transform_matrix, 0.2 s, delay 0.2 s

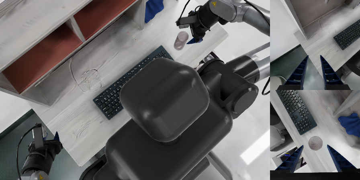R 244 -426 147, 17 30 -94, 87 -50 0, 81. L 284 320 199, 51 -36 -79, -57 -82 0, 38. Camera 48 69 1246, 14 -12 -98, -66 -75 0
right matrix: 0.466 0.869 0.168 0.244 0.815 -0.496 0.301 -0.426 0.345 -0.004 -0.939 0.147; gripper: 0.081
left matrix: 0.644 -0.574 0.505 0.284 -0.450 -0.819 -0.357 0.320 0.618 0.003 -0.786 0.199; gripper: 0.038

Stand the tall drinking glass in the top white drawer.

right matrix: 0.467 0.868 0.171 0.251 0.813 -0.497 0.304 -0.415 0.349 -0.003 -0.937 0.114; gripper: 0.076
